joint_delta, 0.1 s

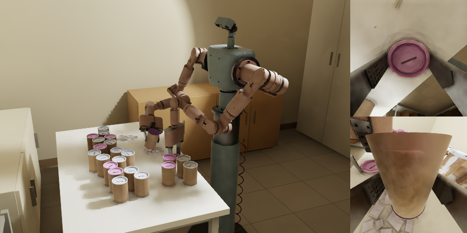R joints -78 66 69 -81 94 61 -97, 446 -97 87, 22 90 -37, 96 -15 23, 70. L joints -114 -114 158 -74 -15 105 -18, 344 19 14, -1 1 -100, -82 -58 0, 71. Camera 935 1683 905, -32 -88 -34, -94 34 0

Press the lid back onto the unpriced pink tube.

R498499500503501501497490 L477498501468474537481494
